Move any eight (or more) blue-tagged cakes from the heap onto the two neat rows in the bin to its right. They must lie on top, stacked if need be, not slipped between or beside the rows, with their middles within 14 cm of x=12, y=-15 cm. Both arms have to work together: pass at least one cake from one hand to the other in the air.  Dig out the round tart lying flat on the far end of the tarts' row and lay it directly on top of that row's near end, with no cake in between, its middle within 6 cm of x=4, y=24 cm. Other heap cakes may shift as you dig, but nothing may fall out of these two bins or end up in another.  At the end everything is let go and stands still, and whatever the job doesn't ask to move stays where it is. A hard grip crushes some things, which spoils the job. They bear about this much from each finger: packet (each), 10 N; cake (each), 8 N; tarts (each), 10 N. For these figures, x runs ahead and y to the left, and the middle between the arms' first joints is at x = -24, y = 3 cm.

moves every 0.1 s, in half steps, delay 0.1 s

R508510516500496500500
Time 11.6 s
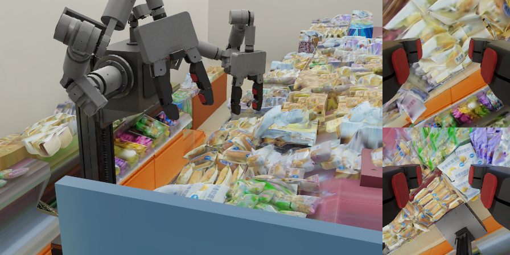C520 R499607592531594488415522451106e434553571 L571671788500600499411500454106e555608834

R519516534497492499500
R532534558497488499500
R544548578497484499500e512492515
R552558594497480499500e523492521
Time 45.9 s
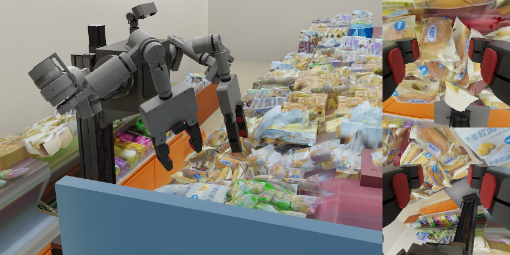C520 R492658616516588544418536457106e414588549 L554682707526596503463513408106e539605761

L497506510494512489500e494566502
L502510510497508492500
L501510504499504496500
L503512501
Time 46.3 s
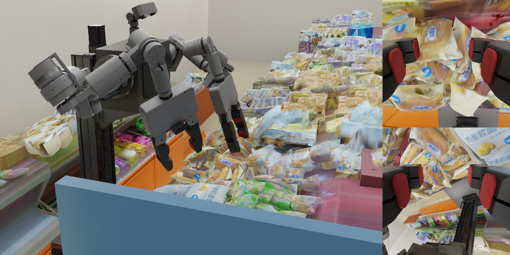C520 R492658616516588544418536457106e414588549 L554683708532595499458513410106e540614763

L504514500
L504514499e496520500
L504514500e493522498
L504514500
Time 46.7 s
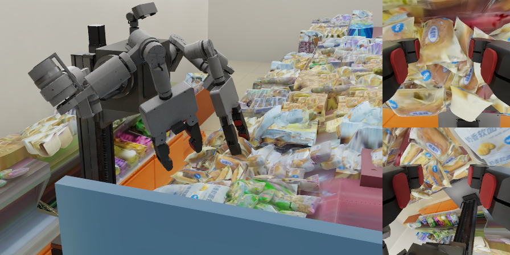C520 R492658616516588544418536457106e414588549 L555687709533595499458513410106e540617764

L503508501
hold
hold
hold
L502500506500500500486
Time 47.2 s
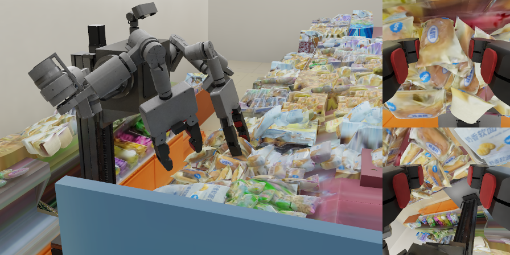C520 R492658616516588544418536457106e414588549 L555687709533595499458513410106e540618764

L507498512500500500486
L503498508500500500485
L501500502500500500487
L500500500500500500508
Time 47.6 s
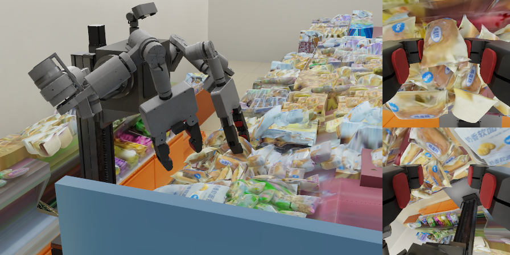C520 R492658616516588544418536457106e414588549 L556687710533595499458513410076e540618765

hold
L501500502500500500506
hold
L500500500500500500505
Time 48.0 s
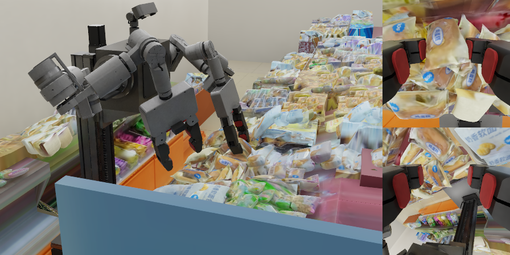C520 R492658616516588544418536457106e414588549 L556687710533595499458513410076e540618765

L500500500500500500506
L500500500500500500506
L500500500500500500505
L500500500500500500507
L500500500500500500507
hold
L500500500500500500505
L491490503500500500506
L479480506500500500505
L469464507
L463452509500500500505
L461436510500500500506
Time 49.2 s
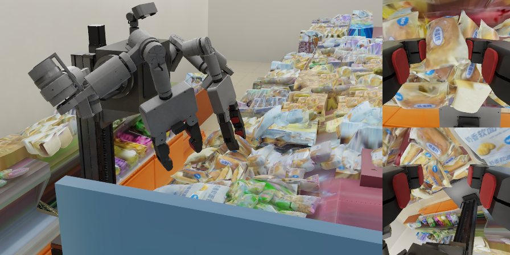C520 R492658616516588544418536457106e414588549 L550681712532595499459513410076e539614762

L459422511500500500506e498426484
L469436507e508420497
L477452506
L489476504
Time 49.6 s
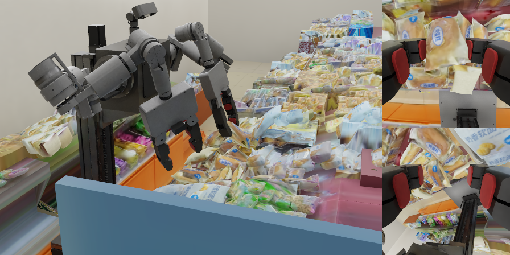C520 R492658616516588544418536457106e414588549 L543667714532595499458513410076e538604760

L499496503
hold
hold
L493500492499508498500
L488502485497516499500
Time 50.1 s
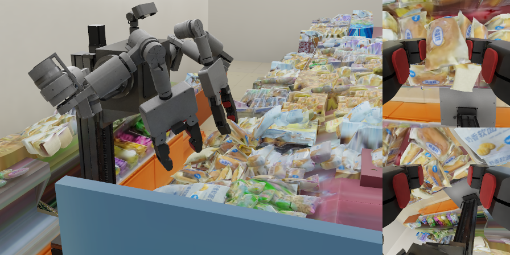C520 R492658616516588544418536457106e414588549 L543666714533595498457513411076e538602760

L479504473495530498500
L474506465494540496500e511500513
L471510451493546494500e512504515
L470512443493552494500
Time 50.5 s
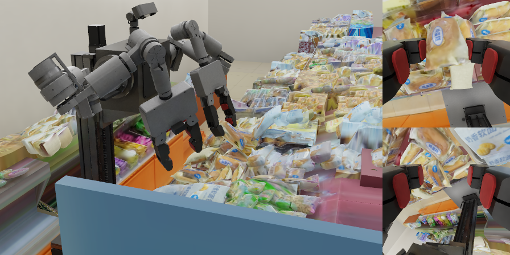C520 R492658616516588544418536457106e414588549 L537667705533593485434511426076e540604762

L473514438492554495500
L478516436492554495500
L485514437492554495500e507556519
L490512440492552495500e505566519
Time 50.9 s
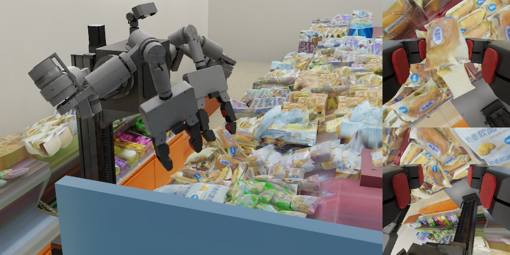C520 R492658616516588544418536457106e414588549 L532670691527590466410512459076e543610766

L491516441493552494500
L492514439492554495500
L495514434492554495500e507552531
L499514428492552495500e497552520
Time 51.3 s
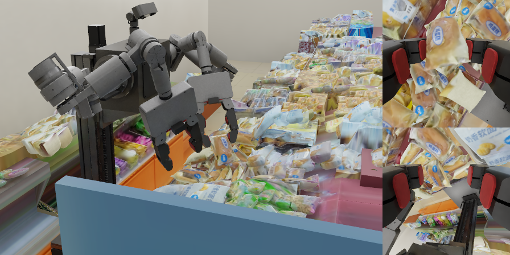C520 R492658616516588544418536457106e414588549 L531673678515587453401515497076e545620773

L505518428492552495500
L510518428492554495500
L514522439494548496500
L512526451495540498500e494516500
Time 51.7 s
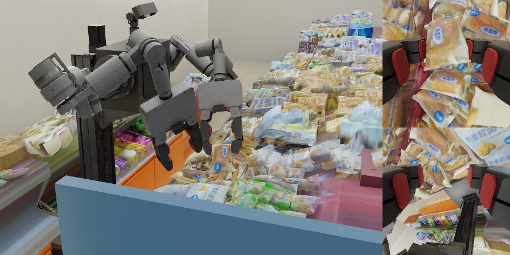C520 R492658616516588544418536457106e414588549 L533677663498584445408520534076e545627777

L505536468496522500500e489528498
L503546486
L500538494
L500528500
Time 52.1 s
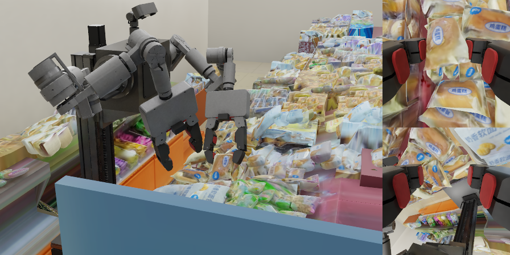C520 R492658616516588544418536457106e414588549 L533685658493583444412521542076e544631778

L500512500
hold
L500500500500500500529e493508492
L502500499500500500529e493508492
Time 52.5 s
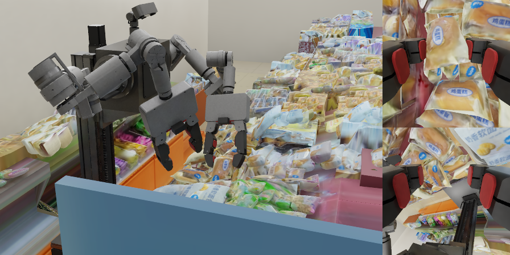C520 R492658616516588544418536457106e414588549 L534687659493583444411521541096e543633778

L502500499500500500506
hold
hold
hold
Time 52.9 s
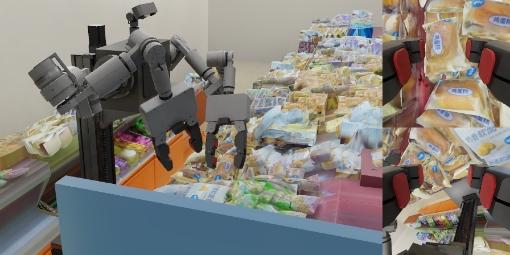C520 R492658616516588544418536457106e414588549 L534687659493583444411521542095e543633778

L500500500500500500506
hold
hold
L500500500500500500507
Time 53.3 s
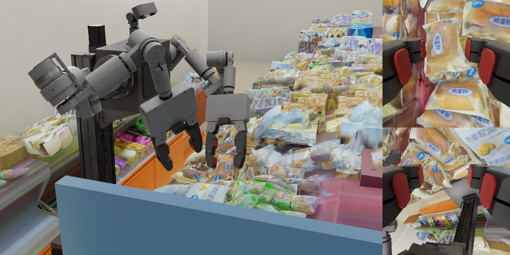C520 R492658616516588544418536457106e414588549 L534687658493583444411521542099e543633778

hold
hold
L500500500500500500507
hold
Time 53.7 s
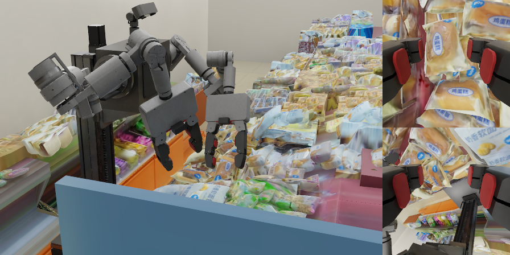C520 R492658616516588544418536457106e414588549 L534687658493583444411521542100e543633778

hold
L500500500500500500507
hold
hold
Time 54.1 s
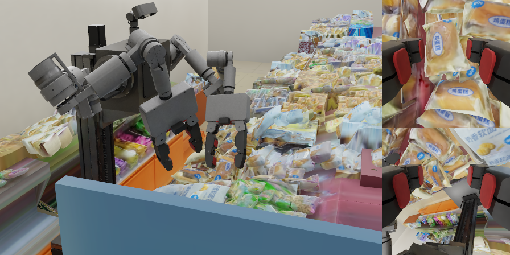C520 R492658616516588544418536457106e414588549 L534687658493583444411521542093e543633778

L500500500500500500506
hold
hold
L500500500500500500506
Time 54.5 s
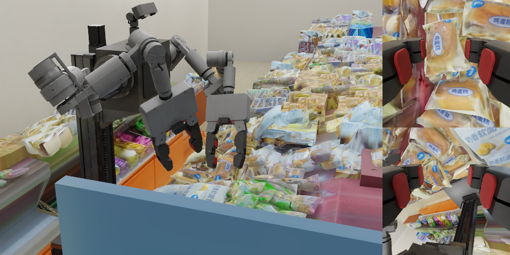C520 R492658616516588544418536457106e414588549 L534687658493583444411521542102e543633778

hold
hold
L500500500500500500506
hold
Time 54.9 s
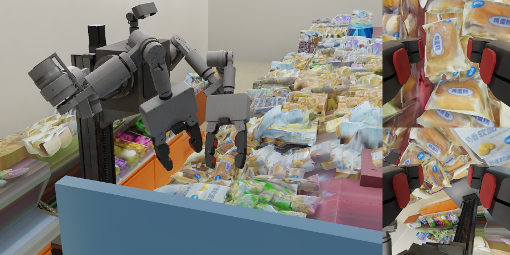C520 R492658616516588544418536457106e414588549 L534687658493583444411521542101e543633778

hold
L500500500500500500506
hold
hold
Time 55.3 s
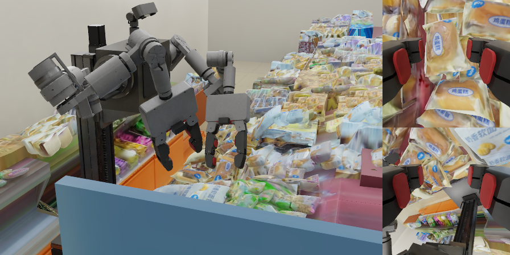C520 R492658616516588544418536457106e414588549 L534687658493583444411521542093e543633778

hold
hold
hold
hold
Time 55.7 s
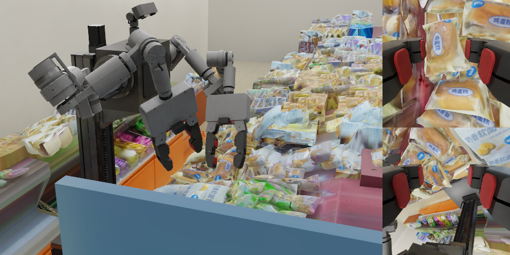C520 R492658616516588544418536457106e414588549 L534687658493583444411521542097e543633778

L500500500500500500505
hold
hold
hold
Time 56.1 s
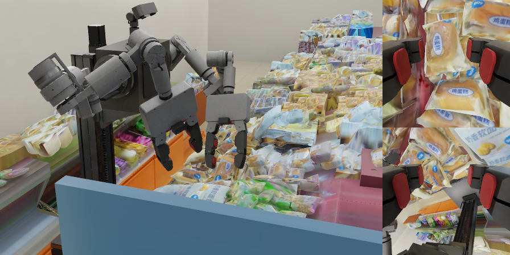C520 R492658616516588544418536457106e414588549 L534687658493583444411521542103e543633778

hold
hold
hold
hold
